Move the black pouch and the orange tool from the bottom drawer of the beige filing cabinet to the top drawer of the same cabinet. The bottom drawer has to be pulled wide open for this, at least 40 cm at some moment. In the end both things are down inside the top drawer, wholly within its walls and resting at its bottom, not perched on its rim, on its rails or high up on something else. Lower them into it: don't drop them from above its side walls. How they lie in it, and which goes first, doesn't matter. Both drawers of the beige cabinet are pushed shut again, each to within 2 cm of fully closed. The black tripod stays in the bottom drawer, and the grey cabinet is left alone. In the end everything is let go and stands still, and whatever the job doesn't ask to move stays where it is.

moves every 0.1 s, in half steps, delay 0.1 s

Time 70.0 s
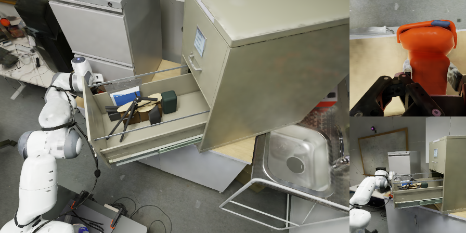C557 R369770447495600500409496542057e380681330

R506506494
R506506494
R505506496
R505506496
R503506495
R503506495
R503506495
R503506495
R503506495
R503506495
R503506495498500499531
R503506495498500499531
R503506495498500499531
R496498500499498502523
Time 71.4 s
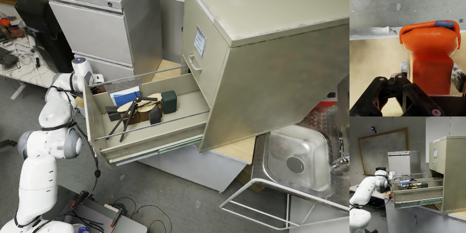C557 R371772445497600498409498542074e380681330

R487490507501498503514
R484486509501498503505
R484486509
R484486509
R487490507
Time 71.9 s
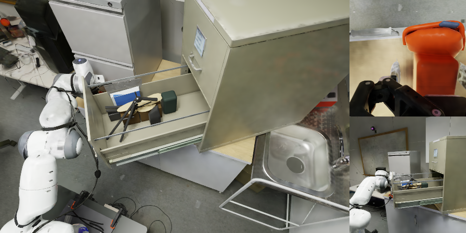C557 R371771446497600498409498542088e380681330

R491496504
R496504503
R498508504
R498510504
R501460503502500501500
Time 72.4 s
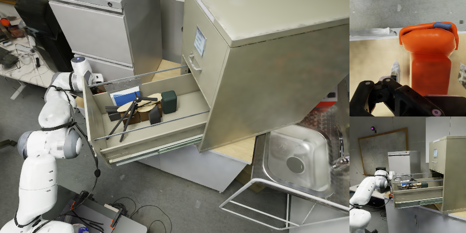C557 R370770446496600498409498541088e379681330

R503408504
R501362498504500500500
R499334493
R475334470506496497500
R453346449508492493500
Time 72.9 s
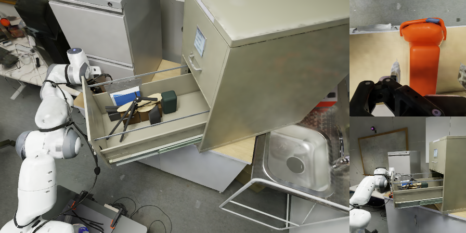C557 R370750447496600501409496541088e378676327

R432366428509488489500
R422382409507486483500
R423392396507488479500
R427398389508490477500
R442396386508490477500
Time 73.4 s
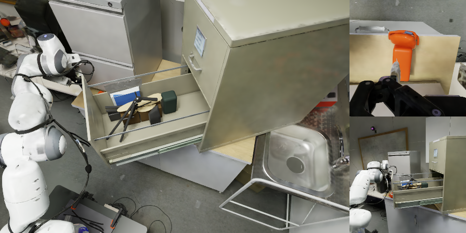C557 R353725438502600506405500531088e373660316

R457392383508488477500
R487386383505488478500
R508382381502488480500
R538380386500488484500
R557380392497486485500
